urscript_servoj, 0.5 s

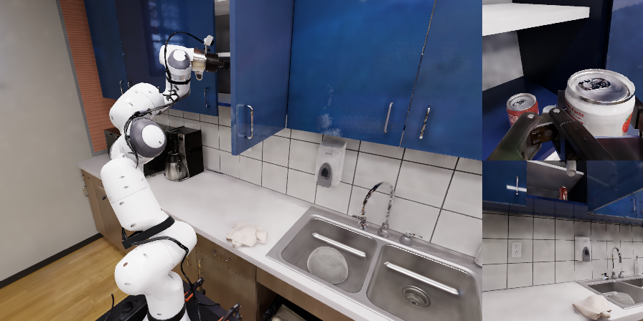R joints -86 -29 88 -64 -37 114 -122, 623 151 830, 72 -68 -15, -69 -72 -1, 58. Camera -327 -530 856, 75 55 -37, 59 -81 0
servoj([-1.4969, -0.4981, 1.5342, -1.1190, -0.6399, 1.9895, -2.1289])
rq_move(85)

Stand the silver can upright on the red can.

servoj([-1.5544, -0.4998, 1.5851, -1.0447, -0.6078, 1.9625, -2.1877])
rq_move(201)
